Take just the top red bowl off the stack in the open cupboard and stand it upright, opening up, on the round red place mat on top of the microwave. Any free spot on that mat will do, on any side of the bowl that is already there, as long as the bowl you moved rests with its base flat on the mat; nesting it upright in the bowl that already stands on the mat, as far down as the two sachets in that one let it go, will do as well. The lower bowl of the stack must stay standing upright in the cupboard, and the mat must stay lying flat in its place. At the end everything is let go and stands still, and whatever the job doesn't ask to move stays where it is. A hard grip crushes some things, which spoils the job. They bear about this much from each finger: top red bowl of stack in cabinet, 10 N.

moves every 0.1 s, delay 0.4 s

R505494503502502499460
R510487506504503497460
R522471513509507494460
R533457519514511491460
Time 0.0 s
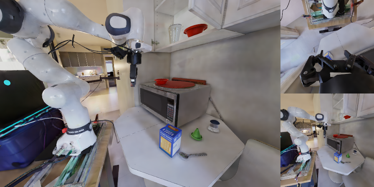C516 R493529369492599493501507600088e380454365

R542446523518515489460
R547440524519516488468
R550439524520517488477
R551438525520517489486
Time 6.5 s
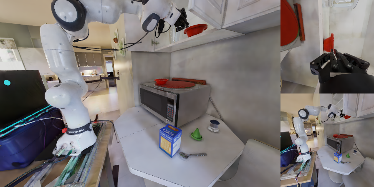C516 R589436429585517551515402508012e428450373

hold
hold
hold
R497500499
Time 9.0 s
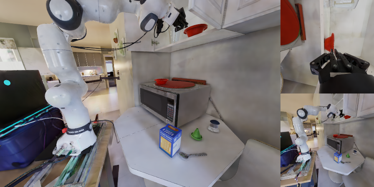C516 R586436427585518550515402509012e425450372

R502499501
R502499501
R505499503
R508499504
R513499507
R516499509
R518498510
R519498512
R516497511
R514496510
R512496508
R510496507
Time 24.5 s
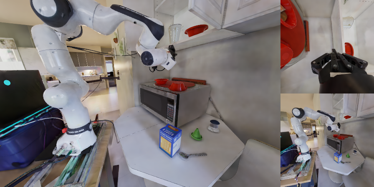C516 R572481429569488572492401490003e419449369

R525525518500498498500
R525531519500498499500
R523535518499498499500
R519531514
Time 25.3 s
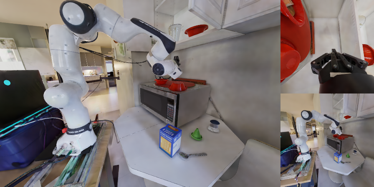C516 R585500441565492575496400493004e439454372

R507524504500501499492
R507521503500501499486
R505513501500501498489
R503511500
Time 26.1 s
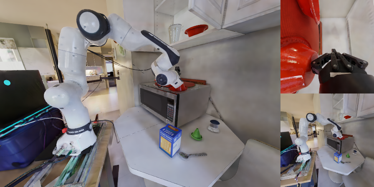C516 R589518446564498577499400497004e450459374

R499521495498501500496
R498523494498501501514
R497524493
R497525492497501501500
R496526492497501501492
R496527492497501502486
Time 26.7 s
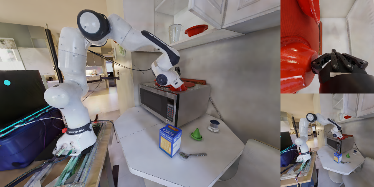C516 R590518446564497577499400497004e450459374

R496527493497501502488
R496525494497501501500
R496524494497501501500
R496524494497501501500
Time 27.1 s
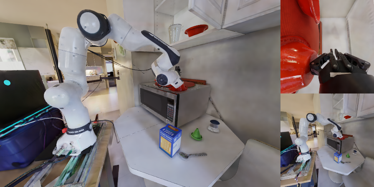C516 R590518446564497577499400497011e450459374

R496524494497501501500
R496524494497501501496
R496524494497501501514
R496524494497501501500
R496524495
R495525494497501501493
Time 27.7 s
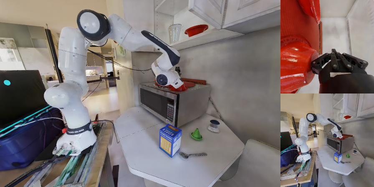C516 R590518445564498576499400498004e450459374

R495526494497501502486
R495526494497501501489
R495525495
R495524496
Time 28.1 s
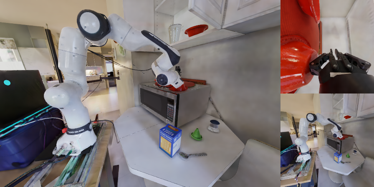C516 R590518445564497576499400498017e450459374

R495524496
R500500500500500500500
hold
hold
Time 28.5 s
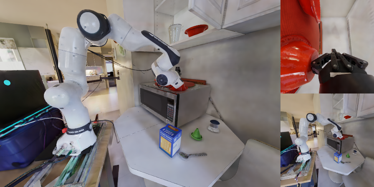C516 R590519445565498576499400498004e451459374

R499502500
R499503500
R499499500499500501496
R499496500497500502514
R500490499495501507500
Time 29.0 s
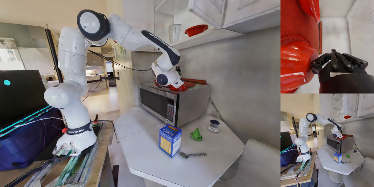C516 R590518445565497576499400498004e451459374

R500485499494501511500
R500485498495503516492
R500485497497505519486
R500488496498507522488
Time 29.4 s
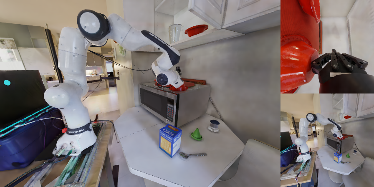C516 R590518445565498576499400498003e450459374

R500493496499508523500
R501495496500508524500
R501497496500508524500
R502498496501509524500
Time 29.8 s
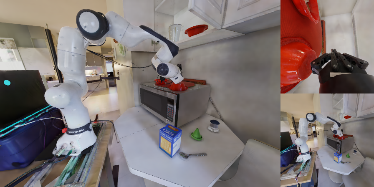C516 R592517445566514574517401504005e448458375

R503498496501509525496
R503499497501509525514
R503501497501509525500
R504503497502511524500
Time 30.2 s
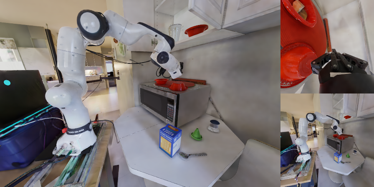C516 R592516445565532569540409504004e447458377

R505506496503513523492
R504508497504516521486
R504510499505517520489
R503510499506519519500
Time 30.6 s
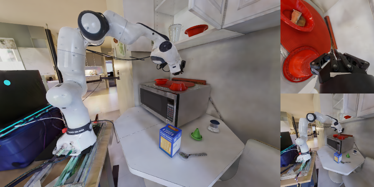C516 R593516444561546564560420501012e447458378

R503510499506520518500
R503510498506520518500
R503510498507520518500
R503509498507520518496
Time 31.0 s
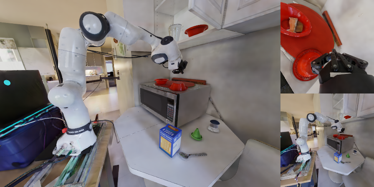C516 R594517444558559556576436488004e447458379

R503510498506520518514
R502511498506520519500
R501511498506519520500
R501511497506519520492
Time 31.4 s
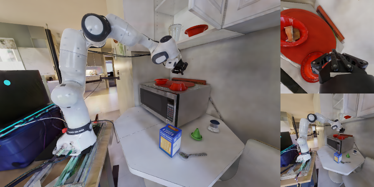C516 R594519444558565549581451469004e448459382

R501511496506520520486
R501511496506520520488
R501511497506520520500
R501511497505519520500
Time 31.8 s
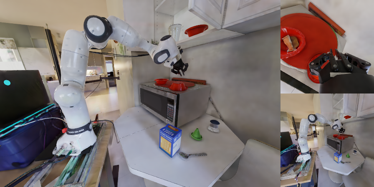C516 R595522445556572542580467450017e449460384

R502510497505519519500
R502508496504515516500
R502507496503512513496
R501505496501508509514
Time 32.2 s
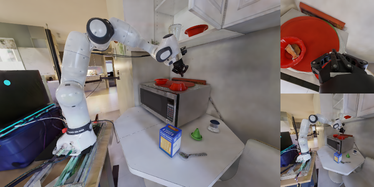C516 R595524445550579536573485433004e451462387

R500504496500505506500
R498503496500503505500
R497503496500501504492
R497503495499501504486
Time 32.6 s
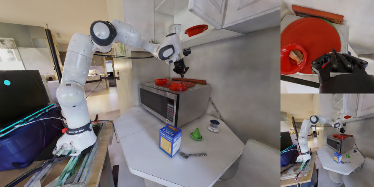C516 R596526445544583534564497423003e453464389

R497503494499501504489
R498502495
R499501497
hold
